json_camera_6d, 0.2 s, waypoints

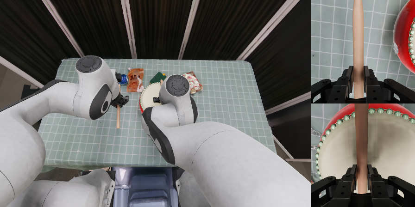R 49 -15 734, -4 12 99, -99 11 -6, 14. L -184 7 689, -1 36 93, 100 -6 3, 14. Camera 847, 1 -37 -93
{"right": {"position": [0.049, -0.015, 0.734], "rotation": [0.117, 0.987, -0.112, -0.992, 0.112, -0.058], "gripper": 0.014}, "left": {"position": [-0.184, 0.007, 0.689], "rotation": [-0.071, -0.932, 0.354, 0.997, -0.063, 0.033], "gripper": 0.014}}

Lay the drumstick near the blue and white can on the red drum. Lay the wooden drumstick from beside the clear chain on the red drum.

{"right": {"position": [0.052, -0.018, 0.750], "rotation": [0.083, 0.992, -0.098, -0.996, 0.079, -0.043], "gripper": 0.000}, "left": {"position": [-0.183, 0.008, 0.692], "rotation": [-0.062, -0.929, 0.365, 0.998, -0.057, 0.024], "gripper": 0.000}}
